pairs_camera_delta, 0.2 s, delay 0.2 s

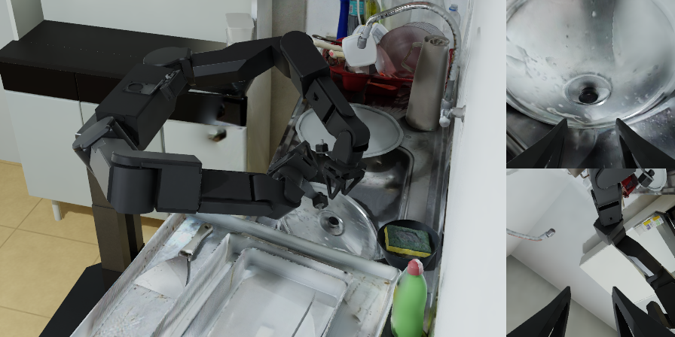R 103 -40 1569, 26 -63 73, -63 46 63, 43. L 226 65 1869, -18 87 45, 74 -18 65, 49. Base. Camera 1181, 0 -81 -58

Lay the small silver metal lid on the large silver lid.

R: position x=+0 y=+0 z=+0 rotation rx=+0.1 ry=+0.0 rz=+0.0 grip=+1 | L: position x=-1 y=+6 z=+1 rotation rx=+0.1 ry=-0.1 rz=+0.3 grip=+1 | base forward=+0 left=+0 turn_left=+0.0
